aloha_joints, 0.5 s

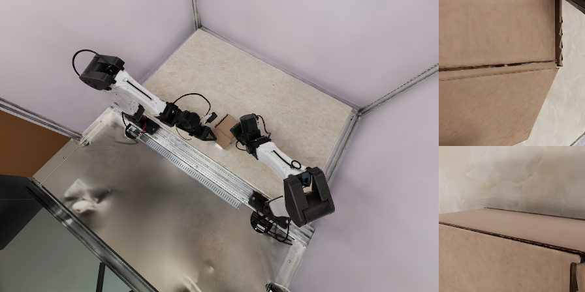R joints 55 93 48 -4 -4 68, 226 -57 73, 31 58 -75, -8 -77 -63, 0. L joints -74 92 39 15 -4 -74, 124 3 77, 28 -73 -62, -9 -66 74, 0. Camera -81 -171 819, 24 17 -96, 57 -82 0
[-1.294, 1.609, 0.676, 0.263, -0.074, -1.298, 0.00, 0.959, 1.626, 0.838, -0.067, -0.069, 1.178, 0.00]

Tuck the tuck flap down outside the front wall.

[-1.288, 1.615, 0.666, 0.227, -0.088, -1.297, 0.00, 0.959, 1.630, 0.837, -0.087, -0.082, 1.178, 0.00]
